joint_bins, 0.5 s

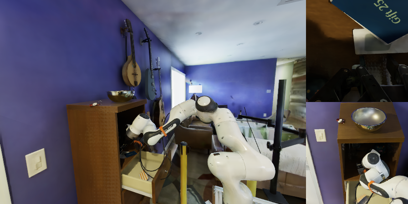R joints 107 -46 -106 -114 -71 154 28, 718 -32 235, 60 13 -79, -21 98 0, 39. Camera 113 620 695, 43 -89 -12, -90 -43 -4

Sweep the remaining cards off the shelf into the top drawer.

106 134 142 108 131 125 127 114
